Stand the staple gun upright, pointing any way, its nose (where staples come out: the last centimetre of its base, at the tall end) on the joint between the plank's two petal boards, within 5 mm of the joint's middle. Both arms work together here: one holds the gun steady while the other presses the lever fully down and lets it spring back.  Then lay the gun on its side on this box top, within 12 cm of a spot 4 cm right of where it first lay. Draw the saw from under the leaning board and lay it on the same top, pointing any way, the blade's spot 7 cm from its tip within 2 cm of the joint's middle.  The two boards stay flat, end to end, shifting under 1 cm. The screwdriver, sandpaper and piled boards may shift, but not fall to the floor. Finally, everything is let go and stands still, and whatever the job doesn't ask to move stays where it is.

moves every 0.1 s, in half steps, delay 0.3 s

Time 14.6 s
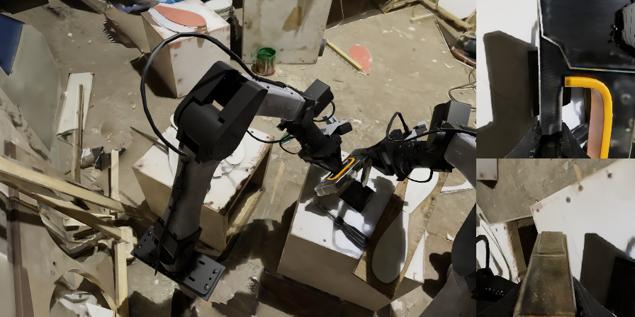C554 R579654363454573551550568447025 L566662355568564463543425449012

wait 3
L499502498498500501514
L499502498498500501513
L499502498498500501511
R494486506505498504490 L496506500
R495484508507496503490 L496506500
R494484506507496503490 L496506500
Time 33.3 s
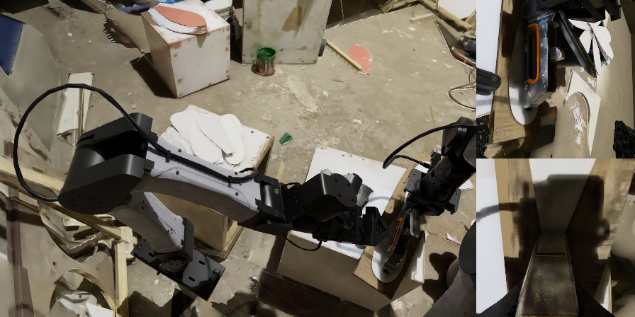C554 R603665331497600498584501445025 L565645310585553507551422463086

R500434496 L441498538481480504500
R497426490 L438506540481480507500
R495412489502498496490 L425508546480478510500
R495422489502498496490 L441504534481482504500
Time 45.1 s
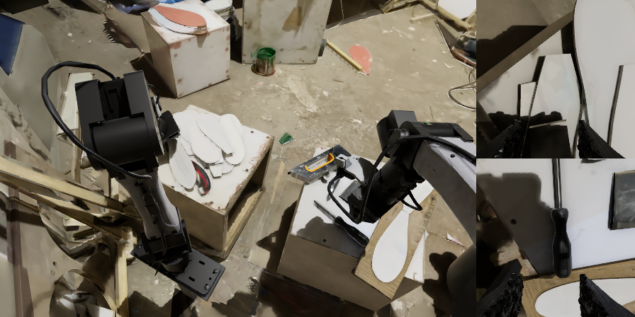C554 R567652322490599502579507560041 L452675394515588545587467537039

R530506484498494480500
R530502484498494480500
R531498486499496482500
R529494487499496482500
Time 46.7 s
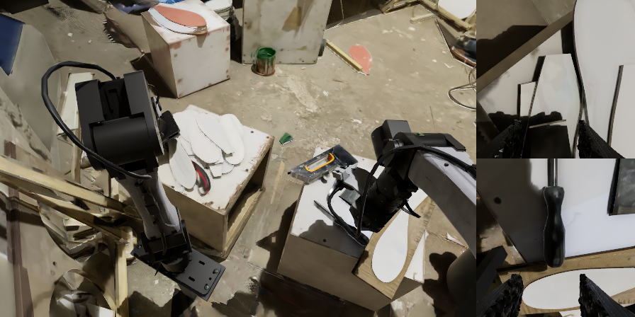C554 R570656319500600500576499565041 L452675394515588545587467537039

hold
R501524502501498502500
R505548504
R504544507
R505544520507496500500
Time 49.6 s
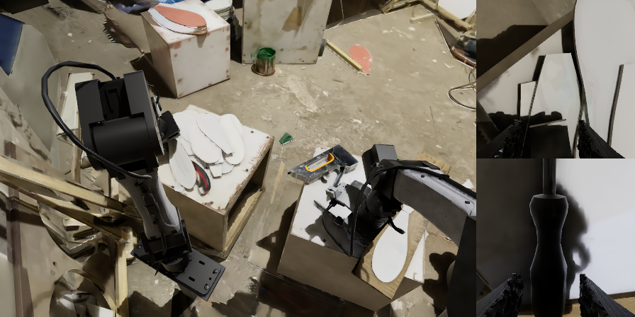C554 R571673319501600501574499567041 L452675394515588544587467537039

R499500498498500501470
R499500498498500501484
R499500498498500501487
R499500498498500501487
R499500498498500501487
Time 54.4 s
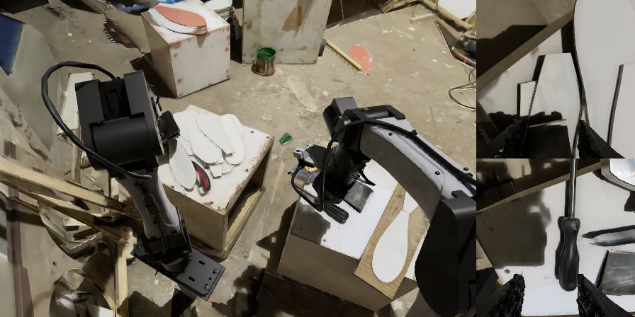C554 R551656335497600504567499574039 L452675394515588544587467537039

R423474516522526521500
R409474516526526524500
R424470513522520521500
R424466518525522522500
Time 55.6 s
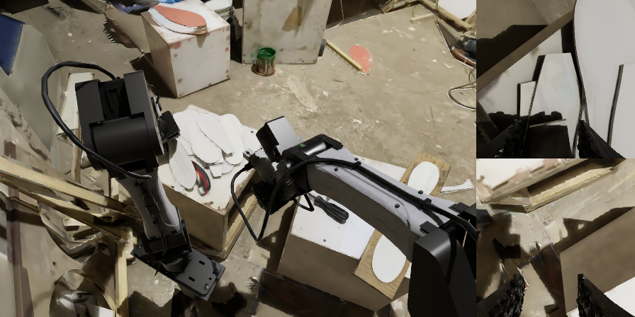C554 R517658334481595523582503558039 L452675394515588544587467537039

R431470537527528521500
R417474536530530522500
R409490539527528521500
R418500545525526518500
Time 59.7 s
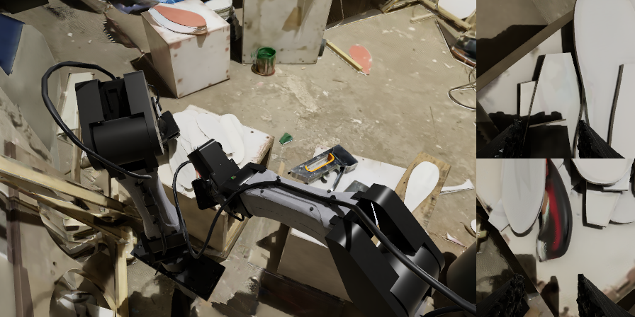C554 R483664345471582550592509539039 L452675394515588544587467537039

R493542530503502489505 L498490504500500500487
R490548537504502488500 L494486506500500500488
R490530534506502491500 L494484509502500499488
R486516534509504492500 L489482516
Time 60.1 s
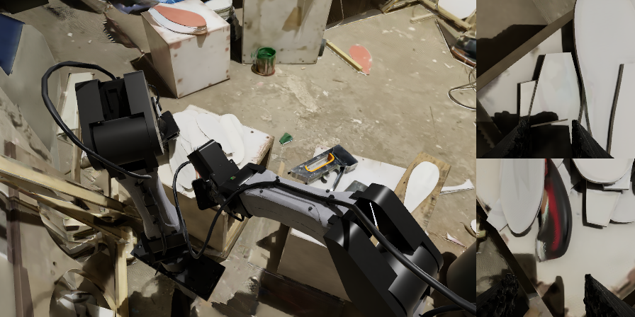C554 R483666346472582550592508539048 L452675394515589544587467537031

R484508535510504494500 L486482523
R483510534509504495500 L482482525
R491512527507504496500 L485486521
R490514522506502494500 L486488516
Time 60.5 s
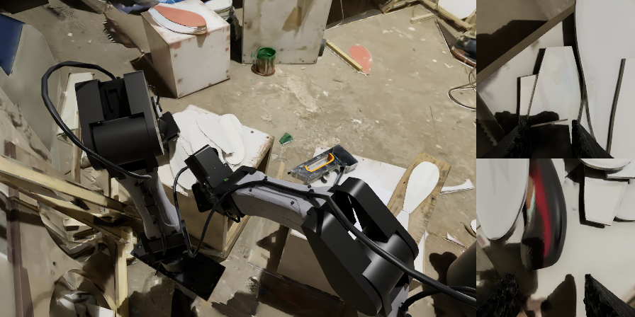C554 R483672349477583550593503538048 L453675393516589543587467537031

R488512523507504496500 L487488513
R485512525507504496500 L488486514
R487514524506504494500 L487486513
R486516520504504495500 L488488512
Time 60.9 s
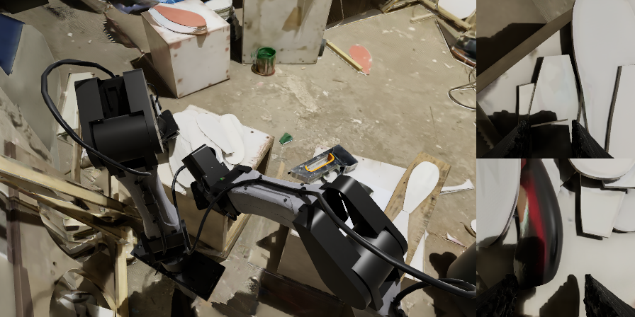C554 R483674351479583552593501536048 L452675394516589543587467537031

R490514515504502495500 L494494506
R490510511
R489506509
R489504509
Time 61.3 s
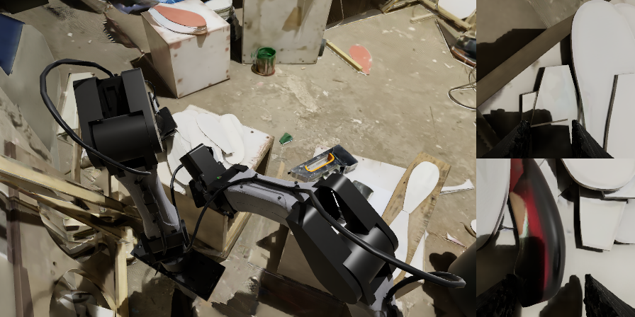C554 R482675353481582553594499535048 L451673396515588545587466536031

R489504509
R489504509
R490504506
R492504502
R496500500
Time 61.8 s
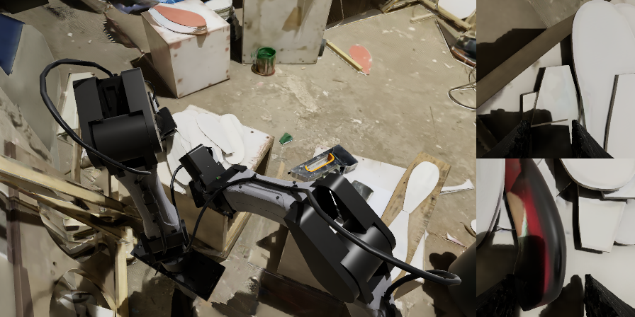C554 R482676354482582554594498534048 L451673396516588544587466536031

hold
hold
hold
R500500500498500501460
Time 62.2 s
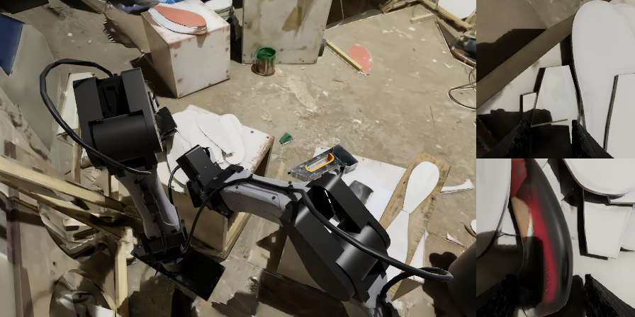C554 R481676354483582555594497534048 L451673396516588544587466536031

R500500500498500501460
R500500500498500501469
R500500500498500501469
R500500500498500501469
R500492500 L498492501
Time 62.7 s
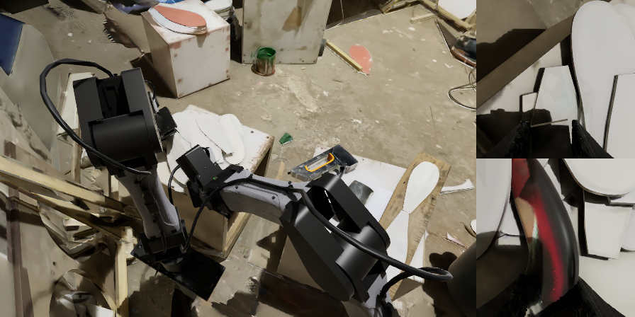C554 R481676354483582555594497534032 L451673396516588544587466536031

R502482499 L500484500
R507474496 L500476500
R512466493 L501470497
R521462485 L501466497
R532458476497500502490 L501460497
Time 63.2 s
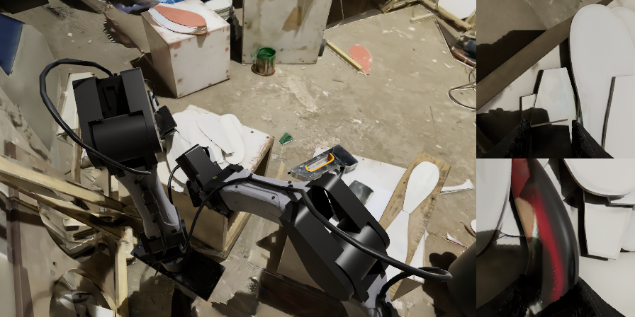C554 R481676354483582555594497534032 L450672397516588544587466536031

R545456463495500503490 L502466496
R553454456494500506490 L502470496
R565456449492498510490 L502476496
R573456446491500512490 L501478497
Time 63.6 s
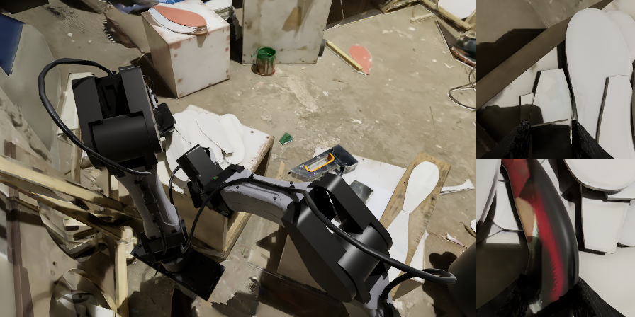C554 R482676353483583554594496535032 L450670397516589543587467537031

R558460460496500512490 L502476499
R556462461497498514490 L500476500
R556464457495498515490 L500480500
R560464452495496515490 L500488500
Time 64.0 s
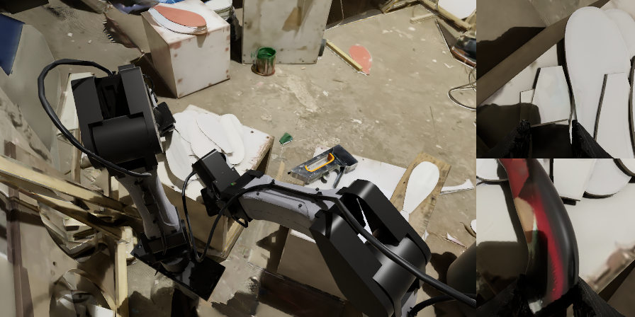C554 R492673345483585550594498534032 L450669396516589542587467537031

R566460451495496515490
R566460446498496515490
R565464444497496514490
R565464444498496513490
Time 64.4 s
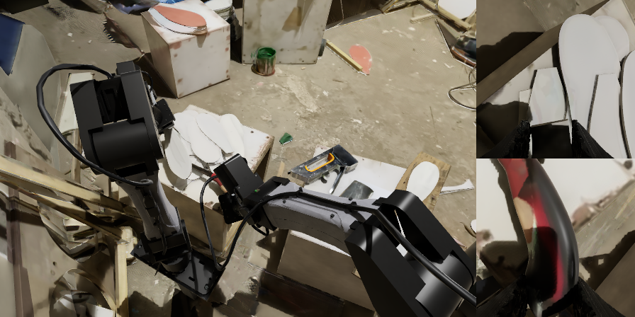C554 R501671339482587546594503533032 L450666396515588544587466536030

R565466444502494511490
R569472440501494509490
R571476436500494507490
R571478436501494506490
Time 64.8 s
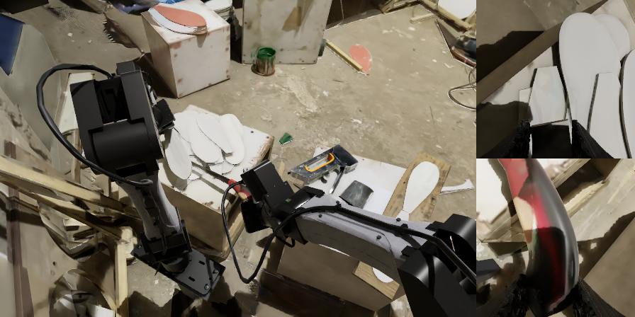C554 R512668331479587545595506532032 L451667396516588544587466536030

R572480433500494504490
R549486449500492504490
R550488451500504504490
R553492449500516504490
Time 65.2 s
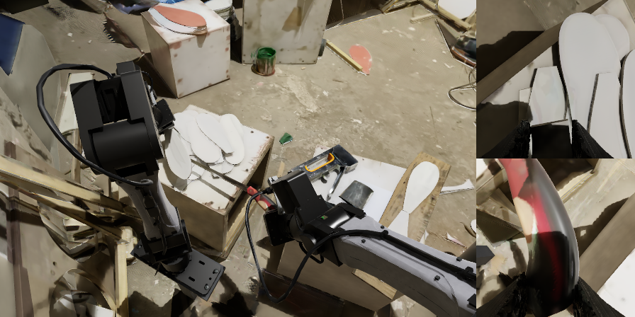C554 R524665323478586546595507531032 L451667396516588544587466536030

R548496452500516504490
R535494472503528505490 L503512498
R523498491505538504490 L508522493
R515502502504550502490 L511532491
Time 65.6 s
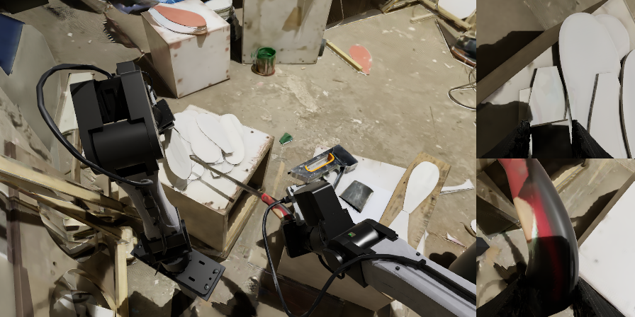C554 R531663317479586547595508529032 L451667396516588544587466536030

R509502506507554503490 L513542487
R502502515507558503490 L512544486
R499492526509562504490 L511542491
R496480535515560505490 L509536495
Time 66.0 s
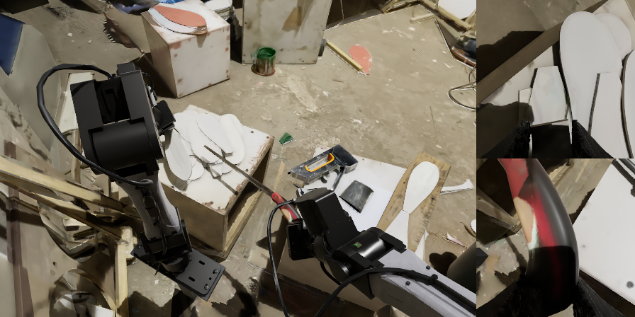C554 R533663316486585551599509513032 L451668396516588544587466536030

R497476534518556506490 L508532498
R504480526515550505490 L508530498
R508484521511546503490 L509530495
R509484518510542501490 L509532492
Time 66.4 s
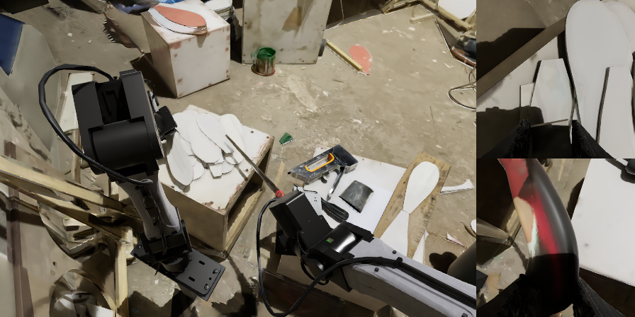C554 R531665318499585553599508489032 L451671395515588545587466536030

R508484516509540499490 L510532489495498499490
R509486511509534499490 L510532489493498500490
R515488505508524498490 L510532489493498500490
R519488500507516496490 L505528490493498500490
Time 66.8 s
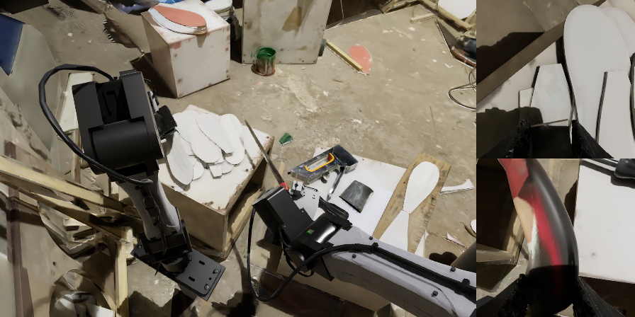C554 R529664322507583555595511471032 L451671396515587547587466535030

R520488498504512495490 L500520493
R517488497504508495490 L496510498
R515488498504506495490 L496504500
R515488498503506493490 L495502499
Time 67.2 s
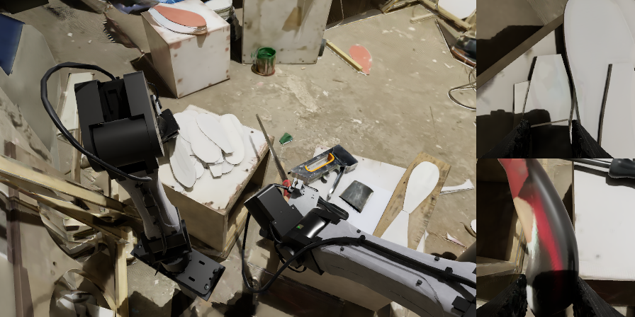C554 R528664324512582556591513462032 L453674394516588545587466536030

R512490497504504495490 L496502498
R508490498
R504492500
R502492499
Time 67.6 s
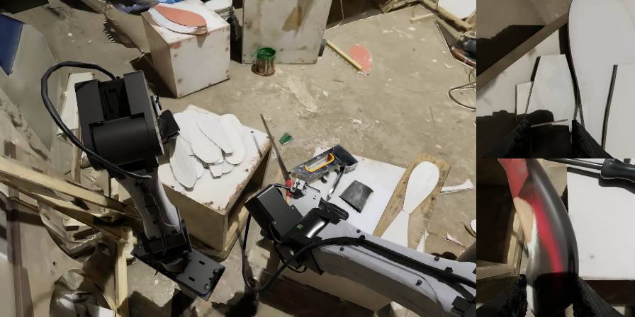C554 R529664323515582556591511459032 L452674394515588545587466537030

R500494500
R500494500
R500496500
hold
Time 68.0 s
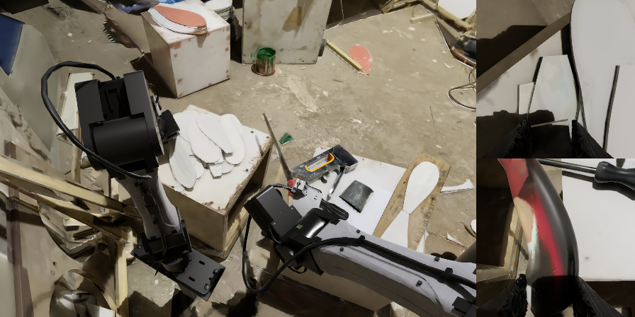C554 R530663323516581556591510459032 L452674394515588544587467537030

hold
hold
hold
hold
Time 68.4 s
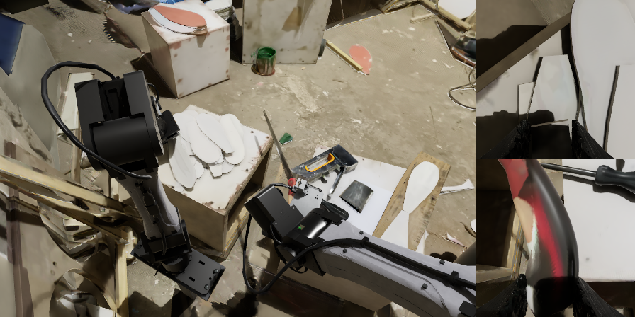C554 R530662323516581557590511459032 L452674394515588544587467537030

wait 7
L502500499500500500519
L502500499500500500519
L498482489500500500514
L496462481
L495426480
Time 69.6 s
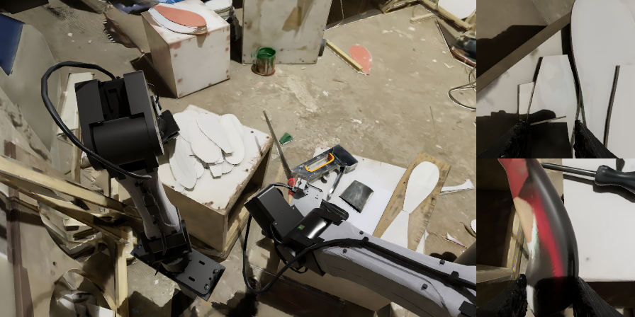C554 R530662323516581557590512459032 L452674394515588544587467537041

L494386487
L494352494508502502500
L500334496508504502500
L535354472499508503500
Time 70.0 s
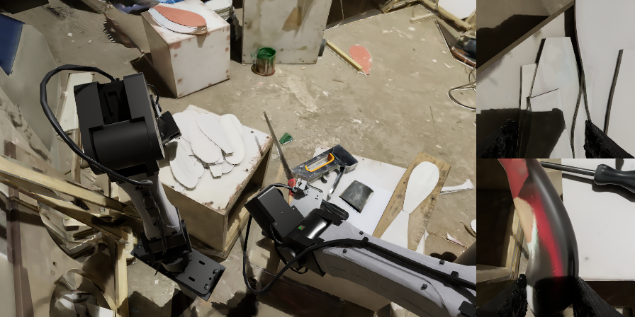C554 R530663323516581557590511459032 L453672391516590541586467539048

L567378448489514505500
L589422434481516504500
L587452435480512505500
L576468440483508506500
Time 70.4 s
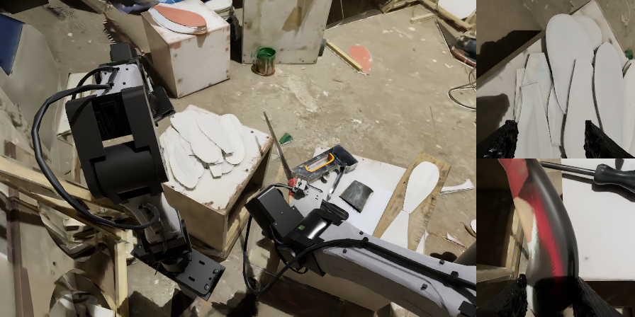C554 R530663323516581557590511459032 L454650391515589544588468536048

L543472460490500506500
L543468467495500508500
L551466469497502507500
L568466466495504508500
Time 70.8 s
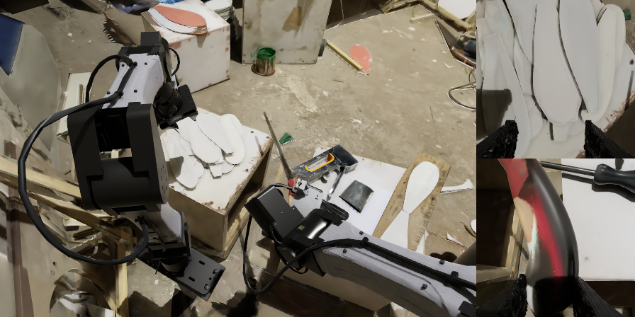C554 R530663323516581557590511459032 L469645382518593531592473529048

L549464477
L545466477499500505500
L547466474499500505500
L565468468495504508500
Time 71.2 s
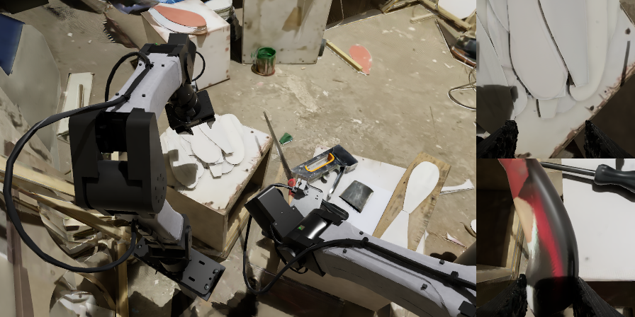C554 R530663323516581557590511459032 L480645376517596523594477524048

L548470475
L545472477497498507500
L548480475494500506500
L567480468491504508500
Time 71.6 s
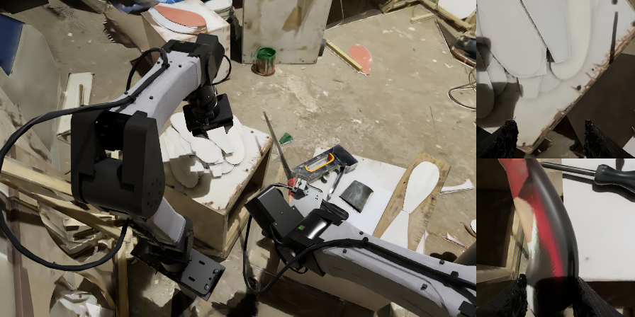C554 R530663323516581557590511459032 L490644371516597518596481520048

L548482478494500506500
L545482477492498507500
L549482473492500507500
L566482467491504508500
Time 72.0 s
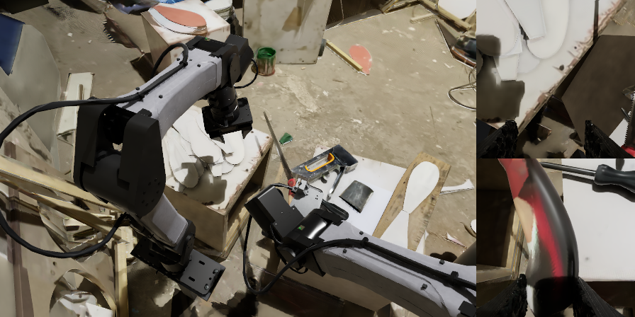C554 R530663323516581557590511459032 L500643366514598513598484515048

L550484474491502505500
L545484475491500505500
L551484472490500506500
L569484463488504507500
